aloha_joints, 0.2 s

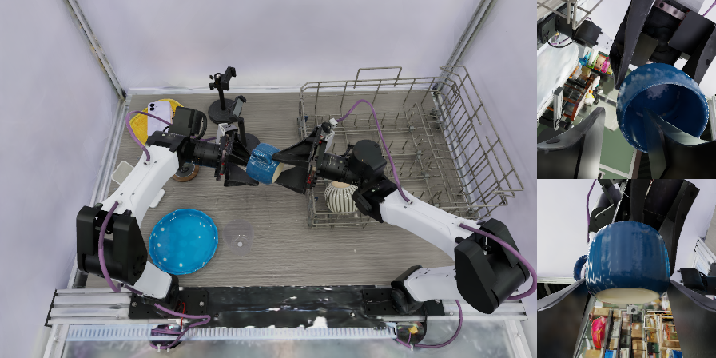R joints 33 76 43 37 -40 93, 237 16 306, 28 96 5, -1 6 -100, 80. L joints -14 87 70 -42 74 -54, 239 69 277, -10 -97 -24, 36 -26 90, 39. Camera -173 32 968, 50 1 -87, -1 -100 -1
[-0.242, 1.523, 1.224, -0.741, 1.292, -0.938, 0.45, 0.584, 1.332, 0.746, 0.641, -0.694, 1.624, 0.92]

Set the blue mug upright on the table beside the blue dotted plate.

[-0.246, 1.525, 1.230, -0.736, 1.265, -0.937, 0.46, 0.584, 1.332, 0.746, 0.641, -0.694, 1.624, 0.46]
